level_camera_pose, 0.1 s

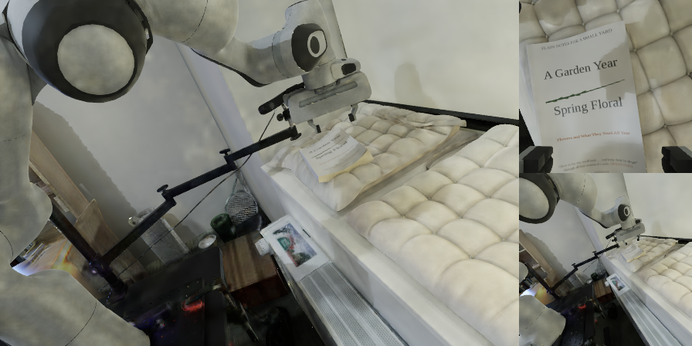R 93 281 697, -2 100 0, 100 2 -5, 77. Camera 445, -18 43 88, 92 39 0
R523570424498600500600502495077

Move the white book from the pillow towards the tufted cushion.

R525572427493600505600507503078
